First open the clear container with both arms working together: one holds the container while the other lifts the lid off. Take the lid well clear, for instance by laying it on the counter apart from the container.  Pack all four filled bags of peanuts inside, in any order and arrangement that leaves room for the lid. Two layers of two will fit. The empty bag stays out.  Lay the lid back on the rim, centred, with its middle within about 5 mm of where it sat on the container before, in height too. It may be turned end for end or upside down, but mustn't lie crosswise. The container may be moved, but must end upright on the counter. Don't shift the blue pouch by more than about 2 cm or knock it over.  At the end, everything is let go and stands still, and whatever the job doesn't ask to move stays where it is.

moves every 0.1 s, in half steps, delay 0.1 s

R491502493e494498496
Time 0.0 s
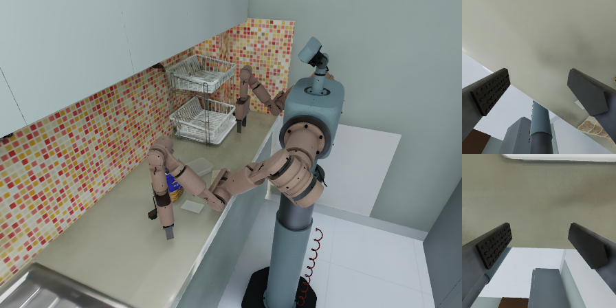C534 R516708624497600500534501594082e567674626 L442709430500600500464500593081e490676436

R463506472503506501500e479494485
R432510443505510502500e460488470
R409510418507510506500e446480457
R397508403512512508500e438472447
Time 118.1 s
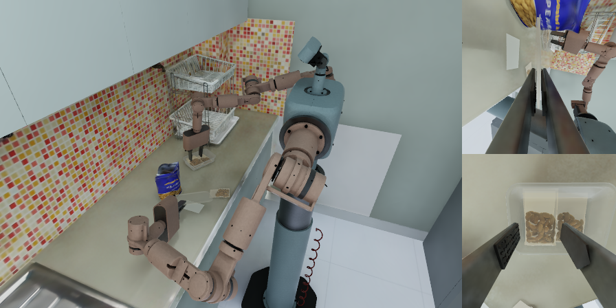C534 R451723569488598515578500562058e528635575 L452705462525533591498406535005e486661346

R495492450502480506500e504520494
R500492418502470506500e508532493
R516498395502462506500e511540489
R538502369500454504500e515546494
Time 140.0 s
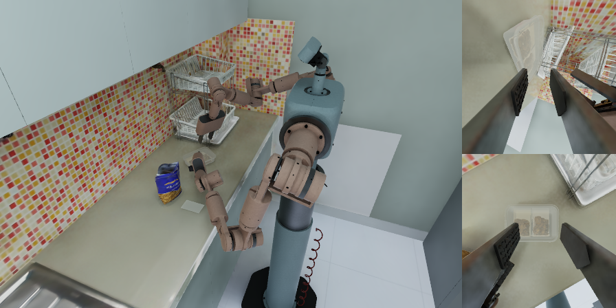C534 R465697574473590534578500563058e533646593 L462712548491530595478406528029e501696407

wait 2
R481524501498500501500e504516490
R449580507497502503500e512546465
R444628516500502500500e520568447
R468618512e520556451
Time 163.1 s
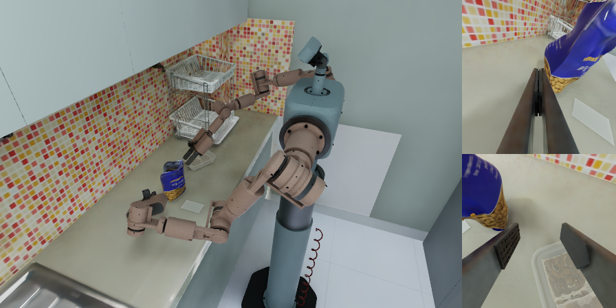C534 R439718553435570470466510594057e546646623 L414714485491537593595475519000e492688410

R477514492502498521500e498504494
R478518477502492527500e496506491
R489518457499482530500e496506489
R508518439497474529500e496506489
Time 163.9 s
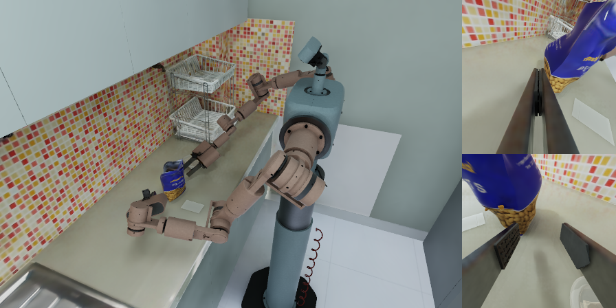C534 R441725536427546449443501582057e544647620 L414714485491537593595475519000e492688410

R517508483499492503500e501504497
R505504496
hold
hold
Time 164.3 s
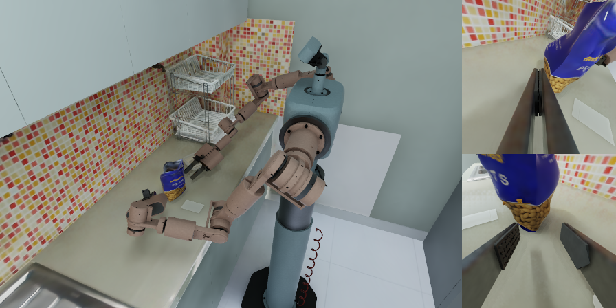C534 R445726533430544444438501579057e544648619 L414714485491537593595475519000e492688410

hold
R500500500500500500460 L500500500501500502540
R500500500500500500460 L500500500501500502540
R500500500500500500480 L502502499500500500540
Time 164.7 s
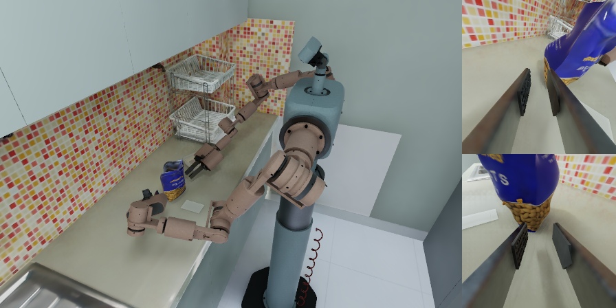C534 R445726533430544444438501579028e544648619 L415714485492537593595475518031e492688410

R500500500500500500492 L500500500500500500540
L500500500500500500528
L500500500500500500509
hold
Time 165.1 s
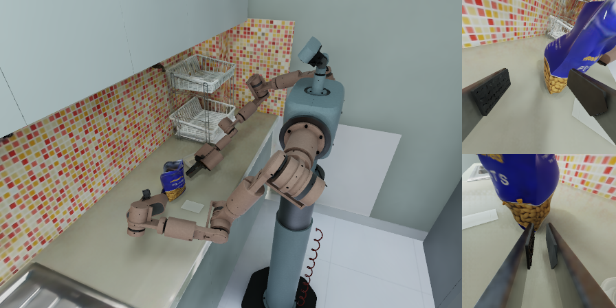C534 R445726533430544444438501579015e544648619 L415714485492537593595475518081e492688410

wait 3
R490498497
R484498493
R489498494
R492498490
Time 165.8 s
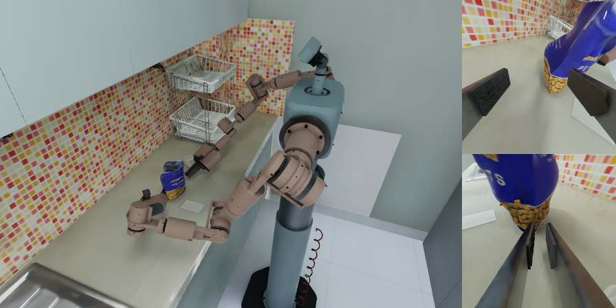C534 R443726532430544444438501579015e543647618 L415714485492537593595475518081e492688410

R491500488
R492498486
R494500491
R494500491
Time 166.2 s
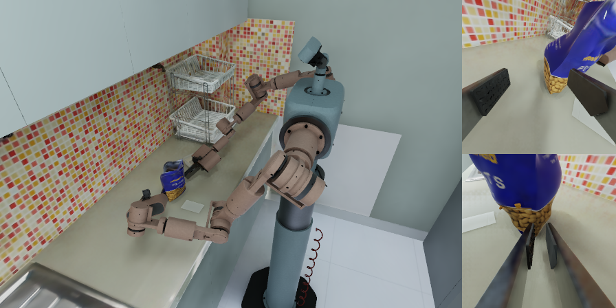C534 R442726530430544444438501578015e541646615 L415714485492537593595475518081e492688410

R494500491
R494498491
R496500495
R498500494
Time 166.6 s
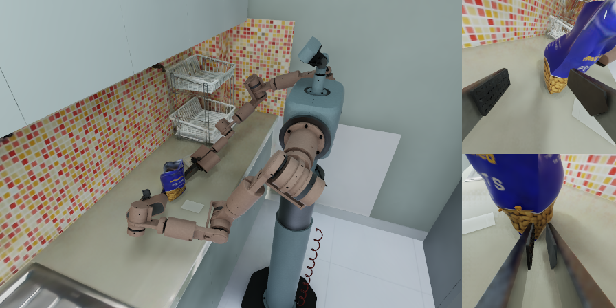C534 R441726529430544444438501578015e540646614 L415714485492537593595475518081e492688410

R497500493
R496500495
R496500495
R496500495
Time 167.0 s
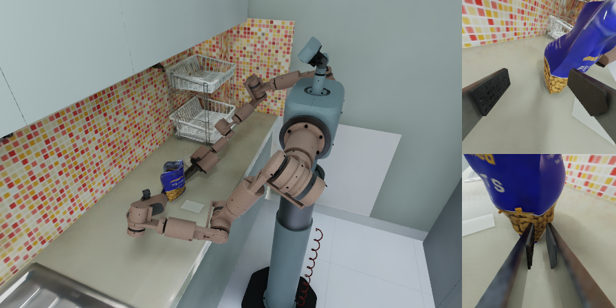C534 R440726528430544444438501578015e540646612 L415714485492537593595475518082e492688410

R498498494
R499498496
R499500496
R498500494
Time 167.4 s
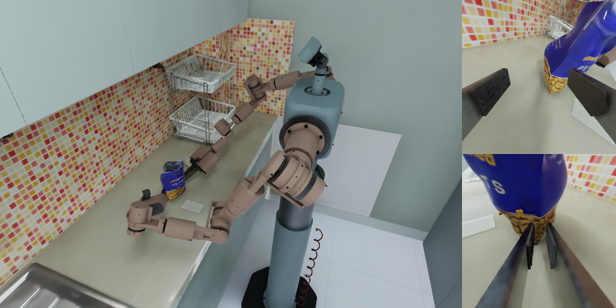C534 R439726527430544444438501578015e539646611 L415714485492537593595475518082e492688410

R496500495
R497500497
R498500494
hold
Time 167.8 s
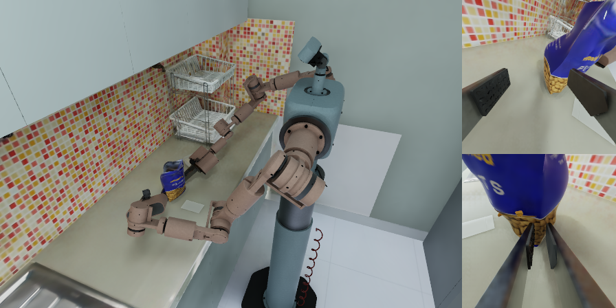C534 R439726526430544444438501578015e539646610 L415714485492537593595475518082e492688410

R499500496
R497500497
R497500497
hold
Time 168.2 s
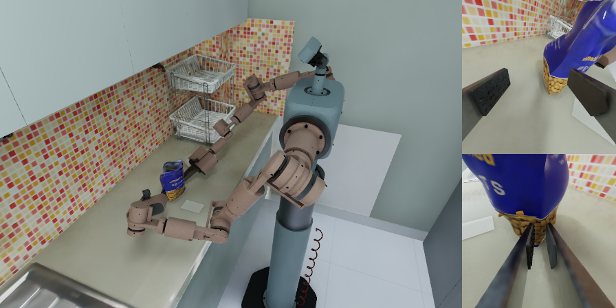C534 R438726525430544444438501578015e538646609 L415714485492537593595475518082e492688410

R499498496
R499500496
hold
hold
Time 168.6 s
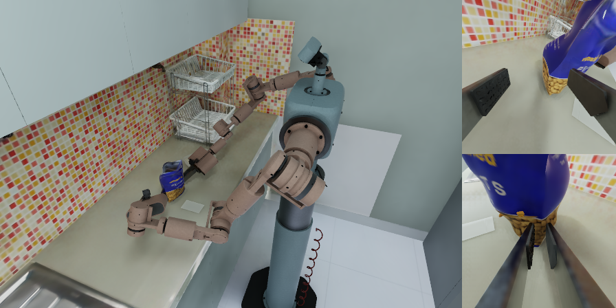C534 R438726525430544444438501578015e538646609 L415714485492537593595475518082e492688410

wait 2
R499500498
R497500497
R496500495
R498500494
R498498494
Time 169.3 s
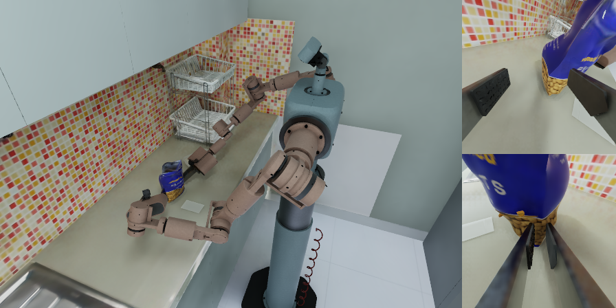C534 R437726524430544444438501578015e538646608 L415714485492537593595475518082e492688410

R497498497
R497500499
hold
R501500502
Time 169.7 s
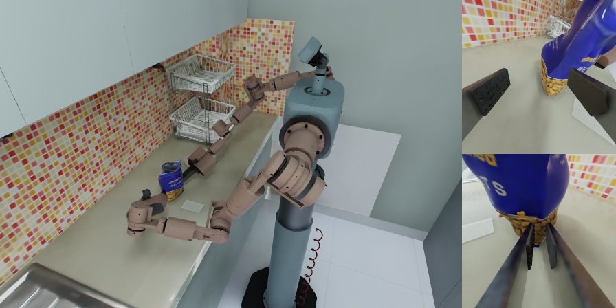C534 R437726523430544444438501578015e537646607 L415714485492537593595475518082e492688410

R504500505
R511494511
R517488515
R516490518
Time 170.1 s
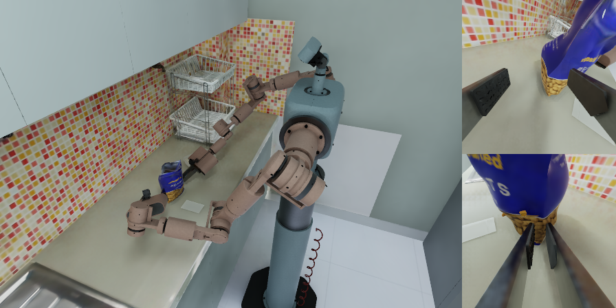C534 R439725524430544444438501578015e538646610 L415714485492537593595475518082e492688410

R515488516
R516486518
R518484519
R518484519
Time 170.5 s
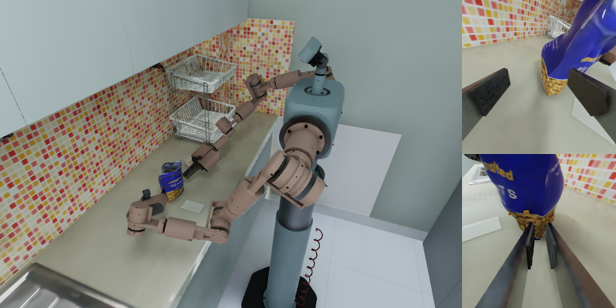C534 R442722527430544444438501578015e541646616 L415714485492537593595475518082e492688410

R510490513
R509490512
R513484512
R515480516
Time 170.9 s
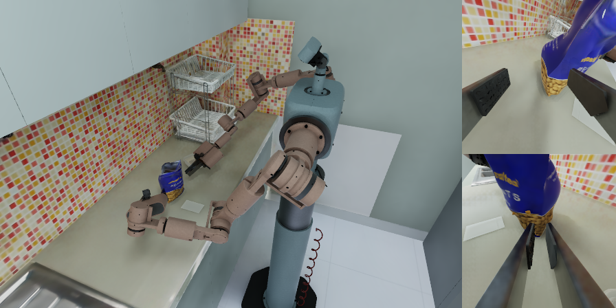C534 R445720529430544444438501578015e544645620 L415714485492537593595475518082e492688410

R516480518
R512484515
R506492509
R501498504
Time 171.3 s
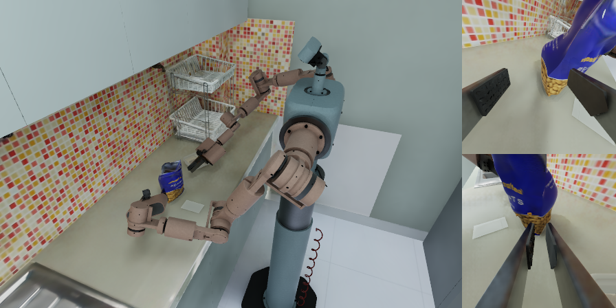C534 R448716532430544444438501578015e546644625 L415714485492537593595475518082e492688410

hold
hold
hold
R503490507503500497540
R508482514504500494540
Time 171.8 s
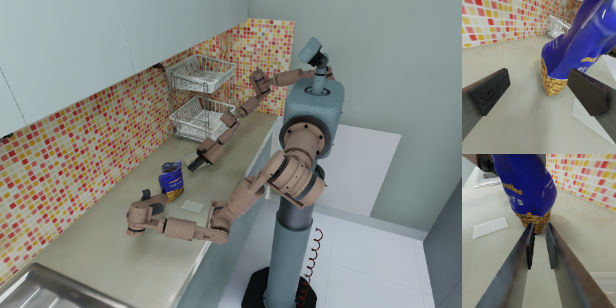C534 R448716532430544444438501578027e546643626 L415714485492537593595475518082e492688410

R508476516507500495540
R508482514505500496528
R508480514504500494512
R508478516506500493500
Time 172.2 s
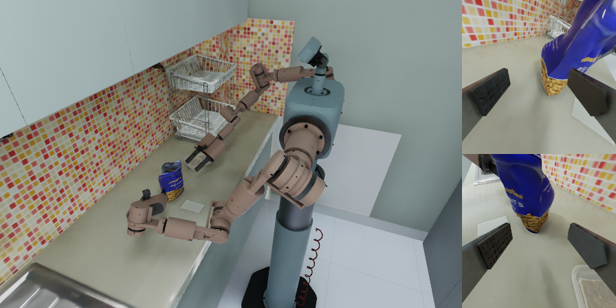C534 R450712535432549446438501579081e545634627 L415714485492537593595475518082e492688410

R507474519508500493500
R507476517506498493500
R507474517506498493500
R506478515507500495500
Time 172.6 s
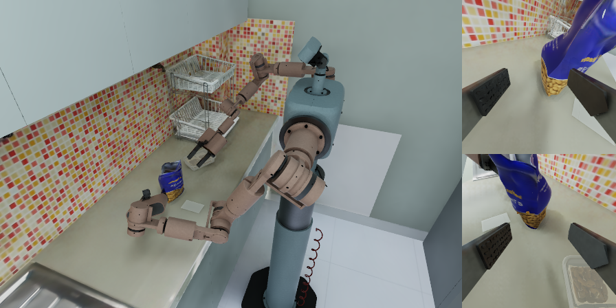C534 R452709539435554447438501578081e543622627 L415714485492537593595475518082e492688410

R506478515507500495500
R508478516506500493500
R507474517508500493500
R507474517508498493500
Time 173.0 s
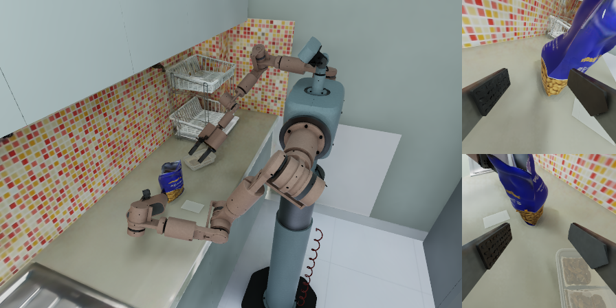C534 R454704543438561451438501579081e541606622 L415714485492537593595475518082e492688410

R507476517507498495500
R505476517509498494500e495426444
R507478517506500493500e497426437
R508478516511494496500
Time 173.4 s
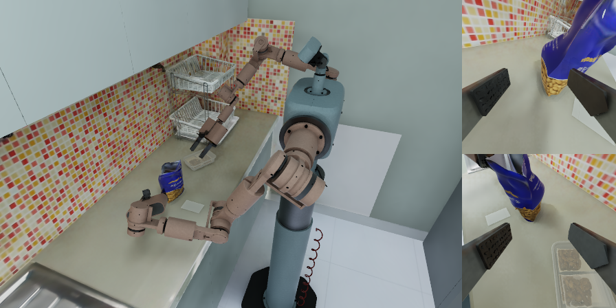C534 R456700546441566453439502579081e539589611 L415714485492537593595475518082e492688410

R508480520506500493500
R507478519509498496500e506452450
R504488511505500496500
R503492507
